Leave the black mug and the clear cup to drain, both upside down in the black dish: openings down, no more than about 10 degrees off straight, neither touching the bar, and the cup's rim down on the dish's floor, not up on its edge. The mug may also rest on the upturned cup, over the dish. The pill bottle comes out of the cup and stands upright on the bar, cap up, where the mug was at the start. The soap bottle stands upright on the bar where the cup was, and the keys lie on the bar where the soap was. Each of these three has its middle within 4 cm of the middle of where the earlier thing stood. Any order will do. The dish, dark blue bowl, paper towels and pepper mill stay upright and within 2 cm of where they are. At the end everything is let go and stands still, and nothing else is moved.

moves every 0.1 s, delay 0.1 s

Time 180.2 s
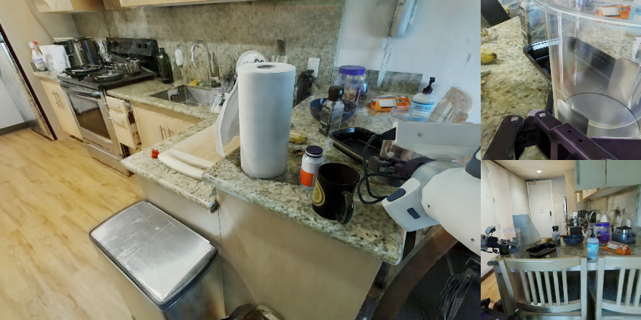C532 R590574369522529593597499477083e653468277

hold
hold
hold
hold
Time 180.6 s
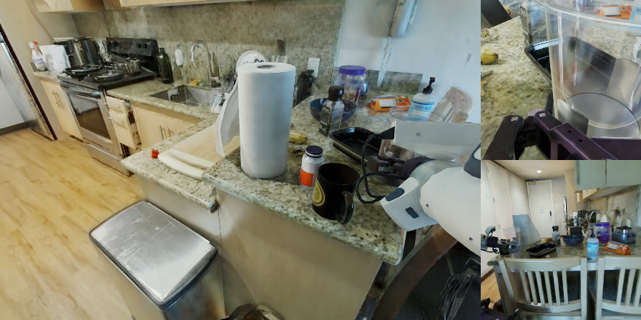C532 R589574369522530593597499478083e653468277

hold
R501497502502502504490
R502495504504502508490
R503490509508505518490
R503486513511507526490
R504479518515509535490
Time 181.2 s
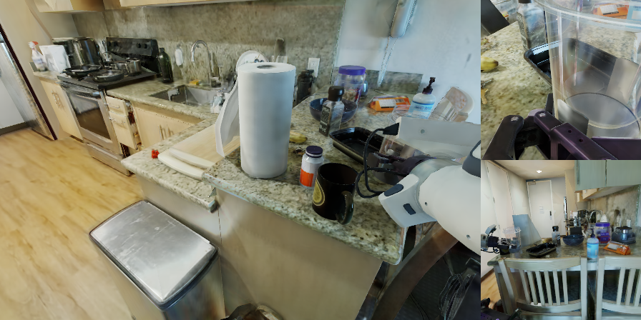C532 R589573371522529593595514473083e653468277

R505474521518510541490
R505470522521511545490
R506469522522512546490
R506468521522512547490
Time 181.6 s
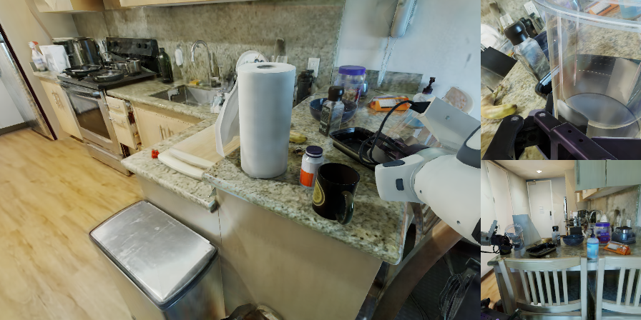C532 R590567377523522595576556468083e653468278

R506469521521511547490
R506468522522509548490
R507468523522508548490
R509467524522507548490
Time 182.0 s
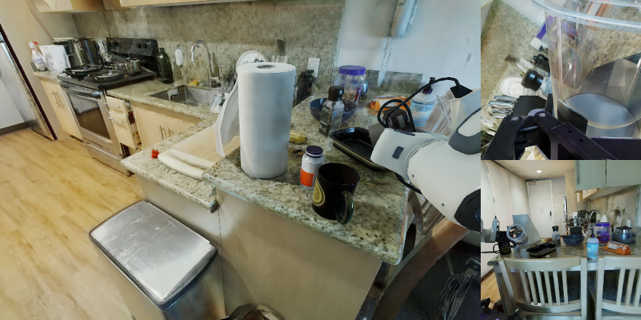C532 R592560384525515596536590476083e653468278

R510467524523506547490
R511466524523505547490
R511466523523504547490
R510469523523503547490
